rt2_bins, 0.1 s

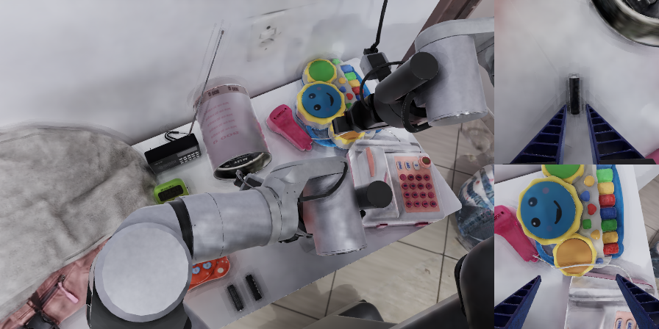R 398 -159 97, 31 -4 -95, -21 -98 -3, 103. L 317 56 24, 27 6 -96, 61 -78 12, 27. Camera 186 199 746, 33 -15 -93, -42 -91 0

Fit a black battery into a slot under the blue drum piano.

0 128 128 128 128 128 128 0 128 128 127 128 128 128 186
